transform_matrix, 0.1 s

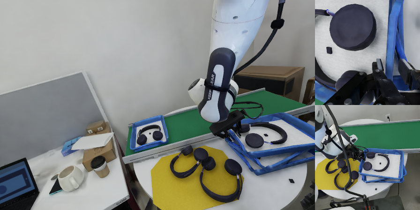R 497 -92 108, -18 -42 -89, 29 84 -45, 31. Camera 58 315 599, 90 -17 -40, -28 -93 -24
matrix: -0.941 0.286 -0.184 0.497 0.338 0.844 -0.416 -0.092 0.036 -0.453 -0.891 0.108; gripper: 0.031

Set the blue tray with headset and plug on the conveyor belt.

matrix: -0.942 0.282 -0.183 0.496 0.334 0.849 -0.410 -0.091 0.039 -0.447 -0.893 0.107
